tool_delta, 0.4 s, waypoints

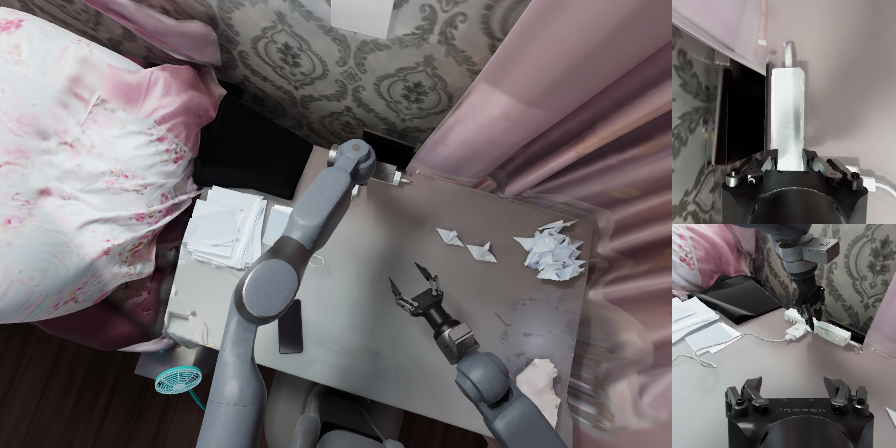R 175 877 28, -42 53 74, 87 0 49, 76. L 98 995 338, 18 95 25, -27 29 -92, 29. Camera 1021, 0 99 17, 100 0 0

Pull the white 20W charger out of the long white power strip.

R505497526500500500499 L509510466501501499471
